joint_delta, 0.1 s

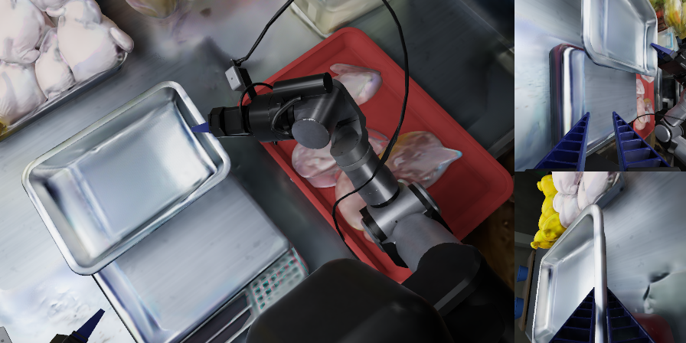R joints -34 -23 -6 -106 -52 76 -50, 527 -117 176, 66 54 -52, -6 -65 -76, 14. L joints 4 55 31 -126 102 79 57, 325 230 212, 43 -68 -60, 2 -66 76, 32. Camera 141 23 1026, 26 -20 -94, -61 -79 0

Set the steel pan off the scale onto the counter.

R476503505536508489495486 L500500500500500500500501
